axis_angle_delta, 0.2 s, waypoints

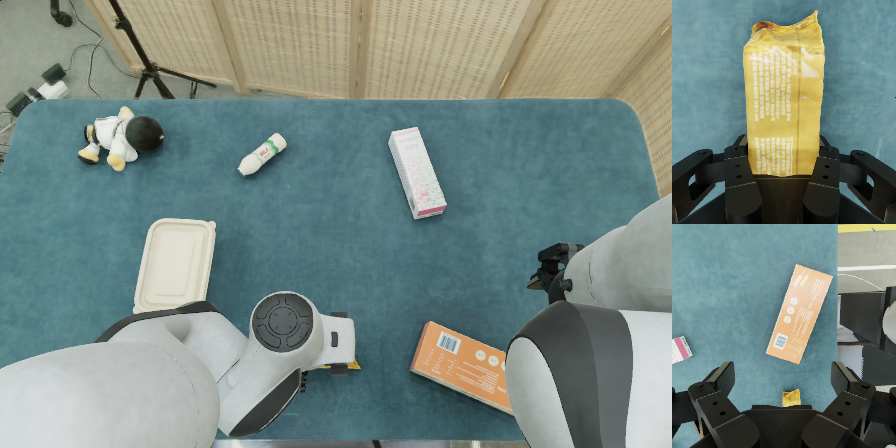R 332 -257 318, 0 0 -100, -100 3 0, 85. L 312 47 24, -1 0 -100, -100 -5 1, 46. Camera 227 -17 867, 37 2 -93, 5 -100 0

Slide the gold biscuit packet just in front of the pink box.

left position: -0.1 0.1 3.9; rotation: -0.79 0.51 0.33 0.1; gripper: 4.5
